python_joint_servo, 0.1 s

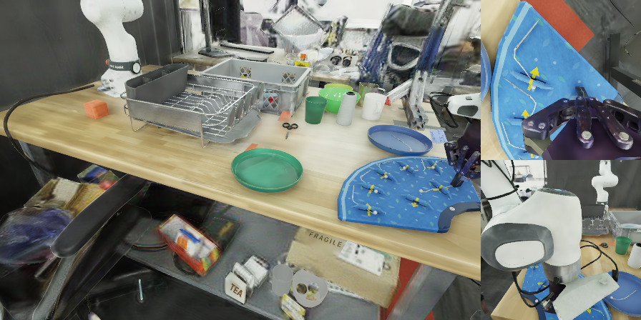R joints -30 25 4 -144 -5 169 -103, 414 -190 23, 1 -1 -100, -99 15 -2, 1. Camera 179 524 414, 75 -38 -54, -44 -90 2
arm.servo_j([-0.519, 0.438, 0.073, -2.509, -0.082, 2.956, -1.806])
arm.gripper.move(0.001)

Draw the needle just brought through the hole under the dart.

arm.servo_j([-0.552, 0.449, 0.085, -2.488, -0.088, 2.928, -1.849])
arm.gripper.move(0.000)
